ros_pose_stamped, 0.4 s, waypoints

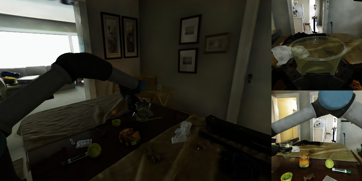R 658 93 139, -21 -96 -18, -98 21 0, 85. Camera 121 -455 477, 63 73 -26, 75 -66 -2
pose: {position: {x: 0.6578, y: 0.0932, z: 0.1386}, orientation: {x: 0.483, y: -0.597, z: 0.403, w: 0.499}}
gripper: {position: 0.0850}

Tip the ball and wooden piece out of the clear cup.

pose: {position: {x: 0.6542, y: 0.0918, z: 0.0802}, orientation: {x: 0.483, y: -0.596, z: 0.402, w: 0.499}}
